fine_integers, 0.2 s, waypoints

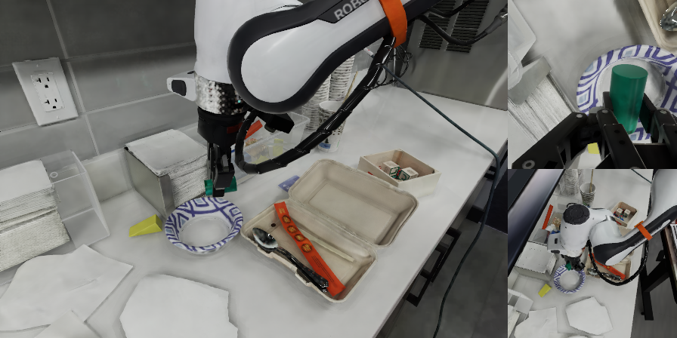R 687 160 109, 14 0 -99, -73 67 -10, 30. Camera 393 495 431, 45 -71 -54, -84 -54 1
68726,16034,10920,-12197,27550,-770,2979

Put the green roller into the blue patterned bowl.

71194,18322,7350,-12090,27451,-789,0
